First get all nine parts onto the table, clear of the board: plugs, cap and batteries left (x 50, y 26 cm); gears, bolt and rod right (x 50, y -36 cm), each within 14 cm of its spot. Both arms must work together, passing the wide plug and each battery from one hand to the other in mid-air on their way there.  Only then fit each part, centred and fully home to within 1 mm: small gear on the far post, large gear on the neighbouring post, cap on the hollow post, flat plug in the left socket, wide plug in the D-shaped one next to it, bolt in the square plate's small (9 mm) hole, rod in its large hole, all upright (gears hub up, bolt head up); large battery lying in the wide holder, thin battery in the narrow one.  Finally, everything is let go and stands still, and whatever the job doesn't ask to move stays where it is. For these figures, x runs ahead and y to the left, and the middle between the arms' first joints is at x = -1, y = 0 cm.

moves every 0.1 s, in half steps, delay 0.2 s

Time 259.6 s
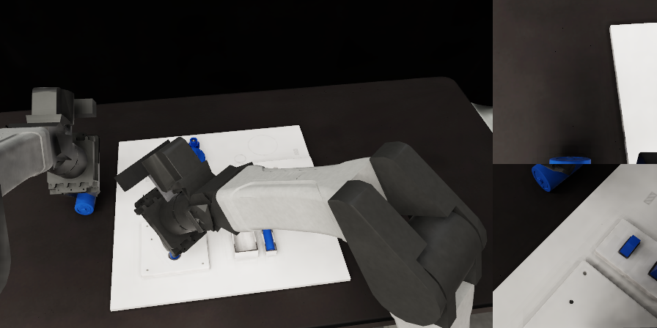C545 R471667369450575544565500576023 L430671397494580559600502507030

R498470500 L502502500500500500472
R503456496 L502500500500500500472
R508440491
R515426487
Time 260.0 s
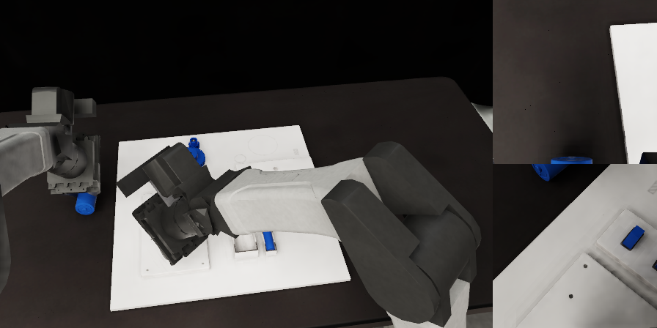C545 R472669368451576543565500576030 L430671397494580559600502507029

R527416475 L500496500
R534412470 L500492500
R537420466 L500490500
R527438475 L500490498
R527450477 L501486496
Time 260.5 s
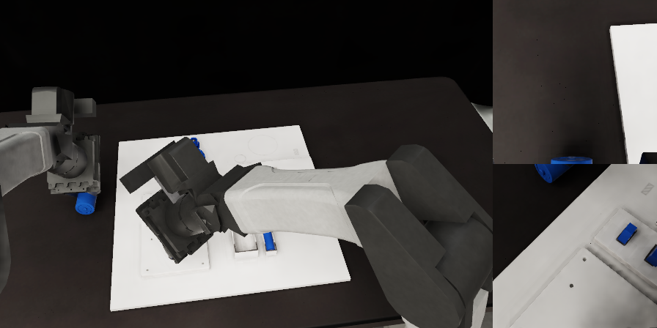C545 R474665366450576543565500576030 L430671397494580559600502507029

R525454476 L501482496
R527452475 L501480496
R525446478 L501478494
R520444481 L502480488
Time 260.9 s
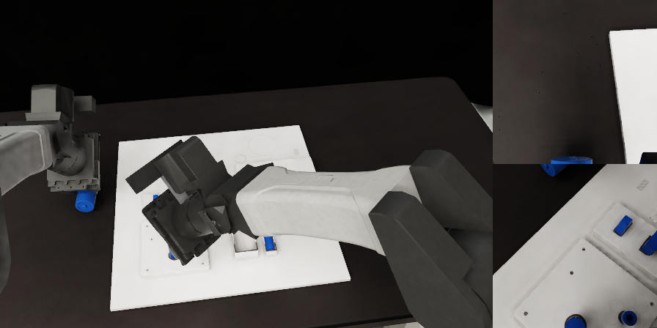C545 R477662363451576543565500576030 L430670398494580560600502507029

R520446481 L501482486
R522450480 L501480486
R520454481 L502480488
R517456485 L502482488
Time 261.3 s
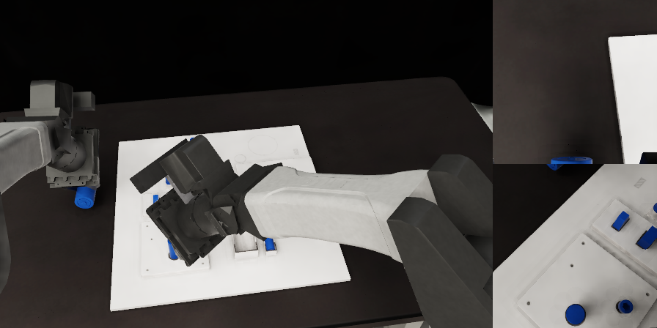C545 R479660362450575543565500576030 L430668398494580560600502507029

R512458488 L502482488
R510458490 L502484488
R510458490 L502482488
R510458490 L502482490
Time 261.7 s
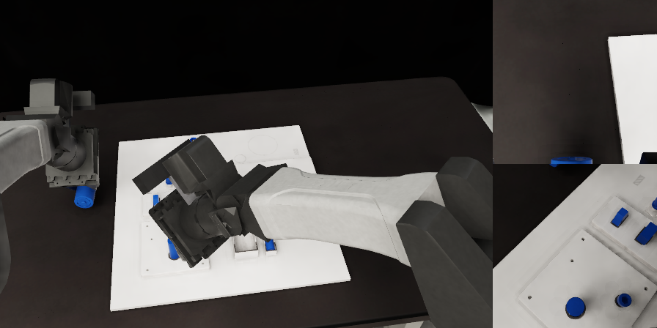C545 R480659361450576543565500576030 L430668398494580560600502507029

R507460493 L501482492
R503470496 L501480496
R500486498 L500480498
R498496502 L500480500
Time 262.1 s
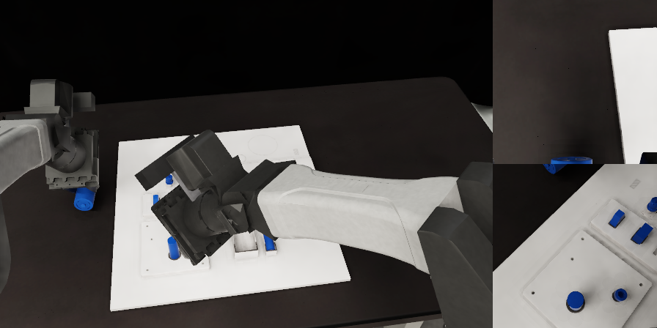C545 R482655360450575543565500576030 L430668397494581558600502507029

R497496504 L500482502
R495494505 L499488504
R493494505
R493494505 L500504502
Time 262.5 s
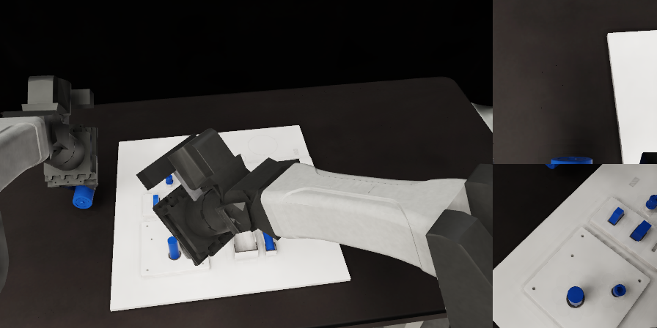C545 R482655359450575543565500576030 L430666396494581558600502507029

R495496505 L500504500
R497498504 L500504500
R497500504 L500504500
R498500502 L500504500
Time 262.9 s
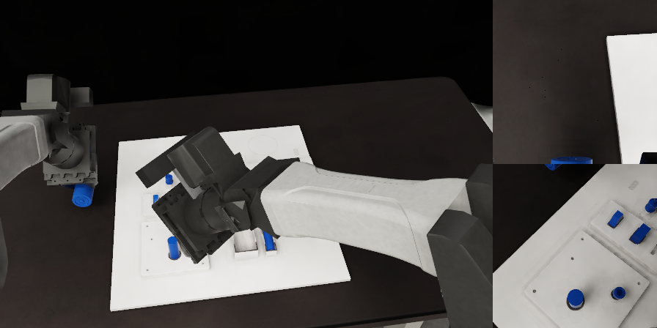C545 R482654359450575543565500576030 L430665397494580559600502507029

L500504500
L500504500
L500504500
L500504500
L500504500
L500504500
L500504500
L500504500
R537492509495508505500 L502462500
R579484515488518508500 L504420499498500500490
R614478520484526511500 L536408484496500499490
R637478510479530512500 L564412465494498499490
R636488491473526511500 L600454436486498497490
R630500480470522510500 L619486421482498499490
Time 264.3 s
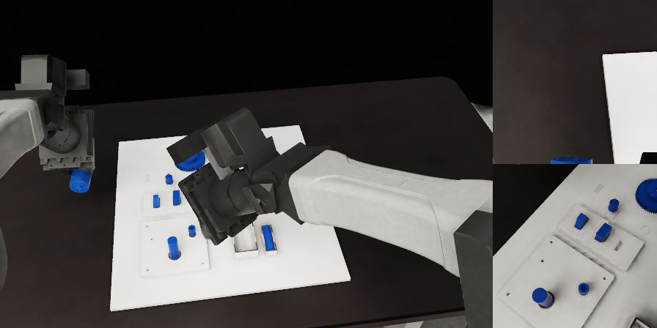C545 R492649366450572548573504568030 L431656398494579561600501508029

R629508474466520510505 L620506417480494500490
R628508471464518509505 L609520411479490502490
R624506469465518512505 L598524411479488504490
R620502470465516512500 L594522414479486504490
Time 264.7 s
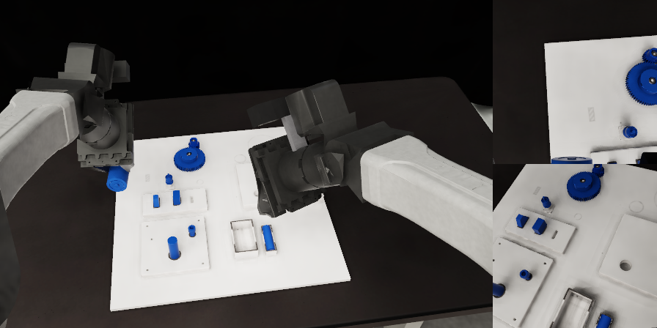C545 R514644371453572552583515554033 L452650391498581559600499504029

R615492473469514514500 L593516416481486503490
R610480480473514515500 L593512418483486503490
R607476484475514516500 L593510418485486505490
R605486485472514517500 L593508418485486505490
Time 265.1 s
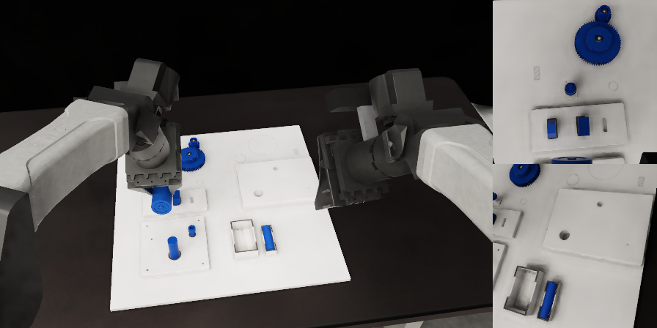C545 R536643371457576549589527536034 L471652381498585553600498506029

R591498481470512517505 L592506422485486505490
R578504476470510517505 L593504430487486504490
R552504473473504515500 L584508443489488504490
R535504474477502514500 L571522448486488508490
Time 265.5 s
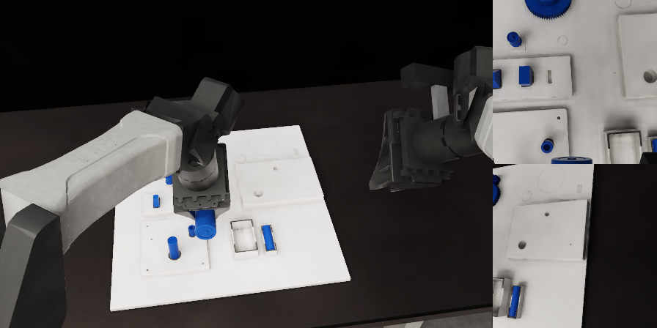C545 R556638374459576550591535521038 L489652369498588548600498507029

R517506477482498511500 L547536456484488511490
R506508477484498509500 L529538465483488513490
R500510480488496508500 L511534474488490512490
R497510481491496506500 L503528482490492512490
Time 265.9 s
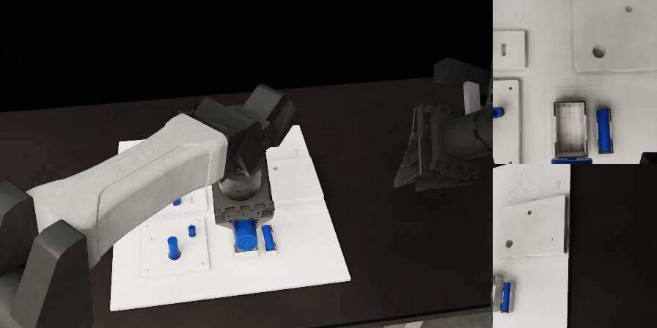C545 R563637374458578547591539515039 L504650362499589546599496510029

R497510483491496504500 L496526487492496511490
R497510485491498504500 L496524491494498511490
R499510485491498504500 L494526491494498511490
R498510487491498504500 L494526491494498511490
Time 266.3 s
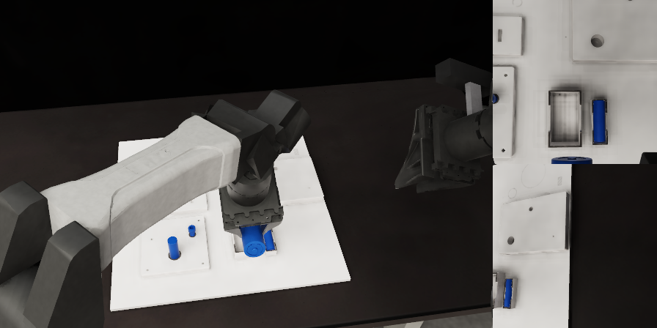C545 R563637373457578546590540515039 L505651360498590544599496513029

R498508487493498505500 L494526491494500511490
R500506492 L494526491494500511490
R499502496 L495524493494500511490
L495518495495500507490
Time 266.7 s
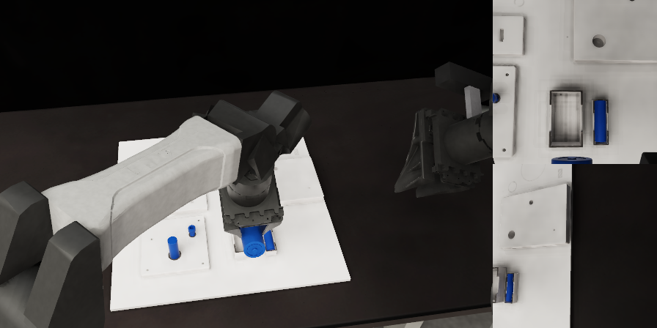C545 R563638372456579543589542515039 L505651360496590544599497513029

L496508499
L500496502
L501492504
L501492504
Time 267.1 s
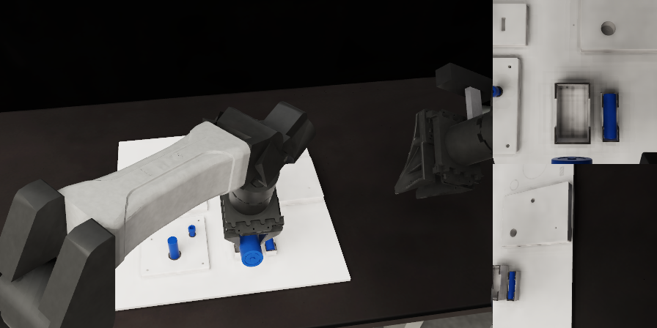C545 R563638371455578543589543515039 L504655359492591541599502513029

L502494502
hold
hold
hold
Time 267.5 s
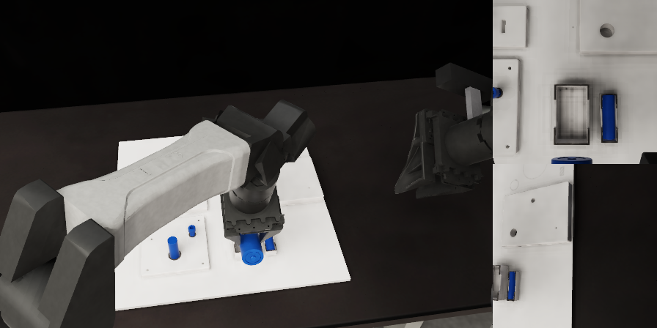C545 R563638371455578543589543515039 L505654359493591541599502513029

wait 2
L494506529
L489514557
L492516553
L483530556
L483536548493504503490
L491534547496506501490
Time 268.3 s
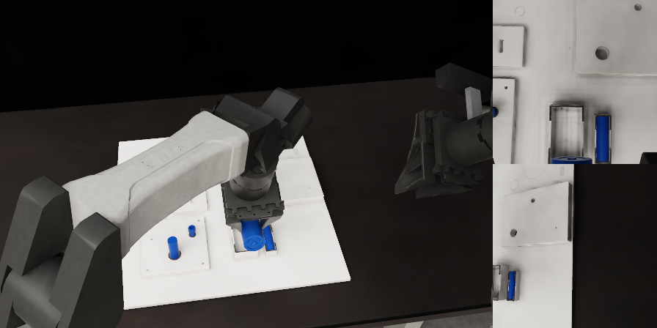C545 R563638371455578543589543515039 L505654365493590543599500515029

L494528533494506501490
L495532517494508501490
L498534510494508501490
L499536504494508499490
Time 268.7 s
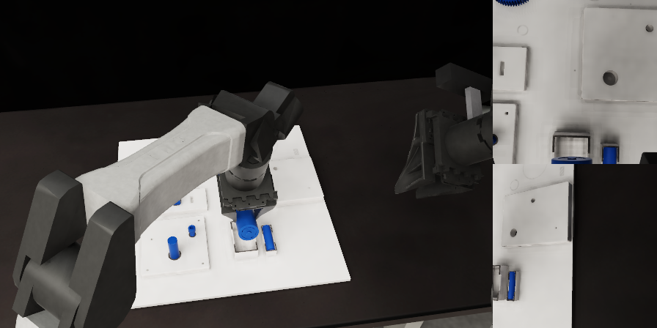C545 R563638371455578543589543515039 L503657372492590544599501517029

L499540504494506499490
L499546506494506499490
L499552504492506499490
L498554502492506500490
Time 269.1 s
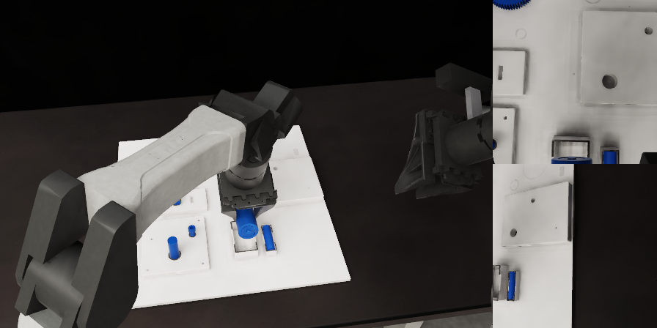C545 R563638371455578543589543515039 L503657373492589544599501516029

L498556502492506500490
L498556502492506499490
L498550502494506499490
L498544502494506499490
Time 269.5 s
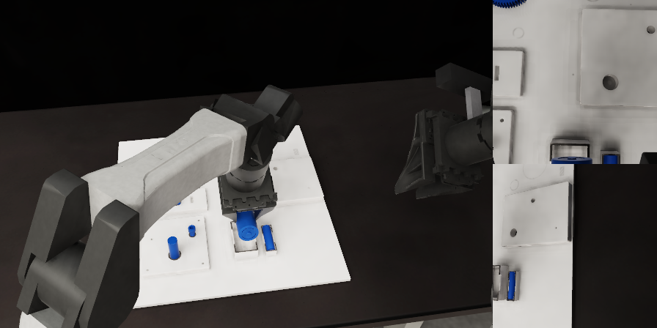C545 R563638371455578543589543515039 L503659374492589544599501516029

L498538502494506499490
L500536502494506499490
L498536502494506499490
L498536500492506499490
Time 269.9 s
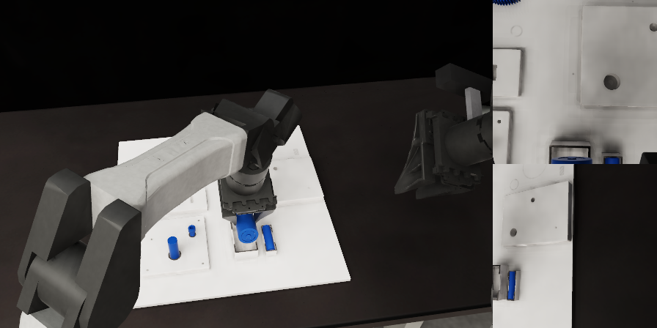C545 R563638371455578543589543515039 L503661374492589544599502516029

L498532500492504499490
L498524498494504499490
L500510498
hold
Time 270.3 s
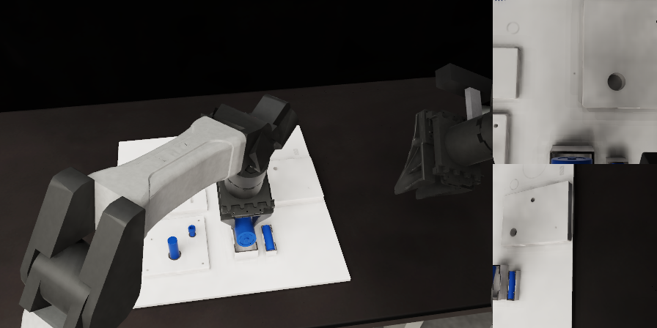C545 R563638371455578543589543515039 L502665374492590542599502514029

L504494501
L502494500
L502492500
L500494500
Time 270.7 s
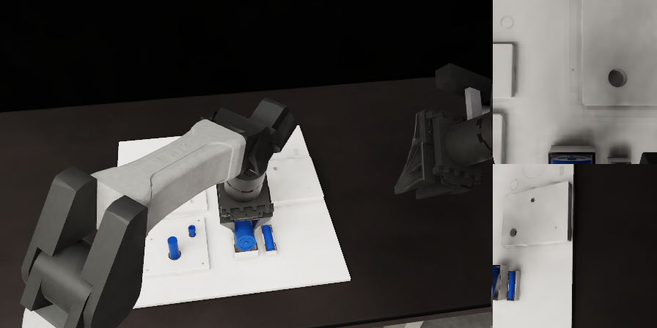C545 R563638371455578543589543515039 L502666374493591541599502513029

L500494500
L502494500
L502494500
L502494500
L502494498
L502494502
L503494505
L502494509
L502494511
L502496511
L500500510
L499504506506500503490
L499506504514500503490
L500508502520500504490
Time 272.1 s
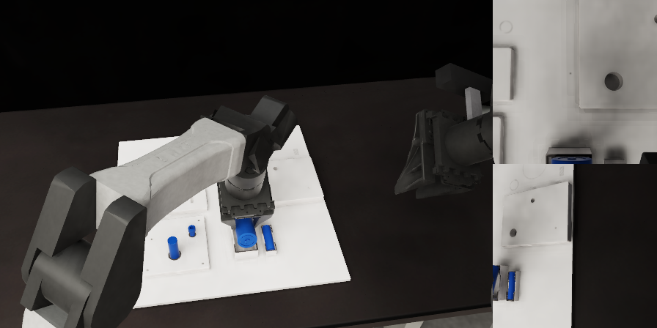C545 R563638371455578543589543515039 L503665374494591542599501513029

L499504504526498503490
L500490510534498504490
L500494508535498507490
L500492508528498505490
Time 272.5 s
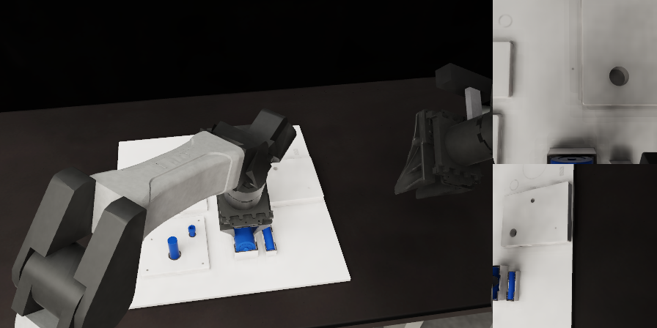C545 R563638371455578543589543515039 L502669373493588547599501513029

L500492508519498506490
L500492508512498502490
L500492508510498502490
L500492508510498502490
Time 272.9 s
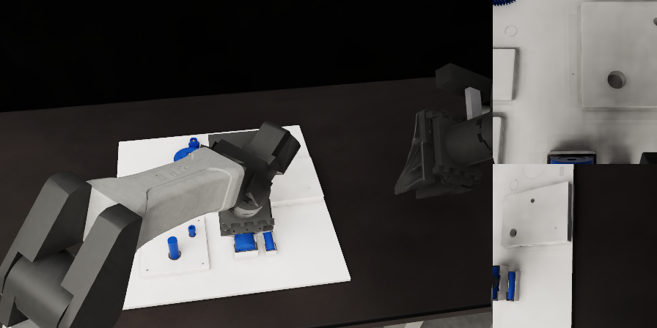C545 R563638371455578543589543515039 L502669374492583555599501513029

L500492508510498502490
L501492506508498501490
L499494506506498501490
L499494506
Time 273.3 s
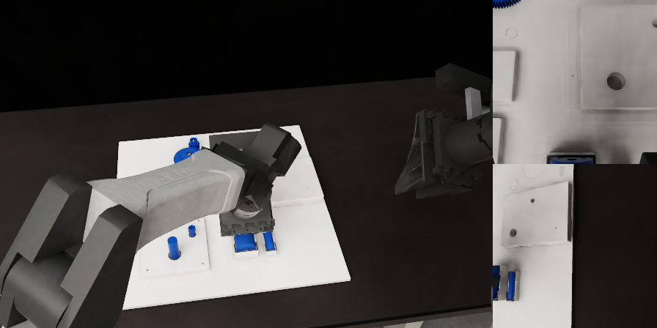C545 R563638371455578543589543515039 L502669374491582556599502513029

L499494506
L499494506
L499494506
L499494504
